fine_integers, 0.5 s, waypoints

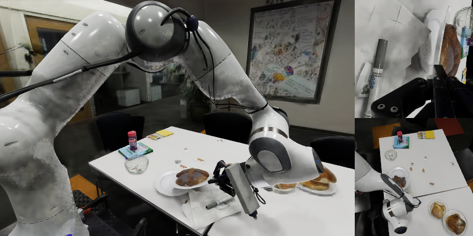R 436 -236 104, 5 83 -56, 15 54 83, 1. Camera -99 -463 534, 78 55 -29, 57 -82 -3
43600,-23612,10370,-2365,-27352,-14668,139

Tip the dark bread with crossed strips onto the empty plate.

43632,-20623,11481,-792,-26375,-14561,0
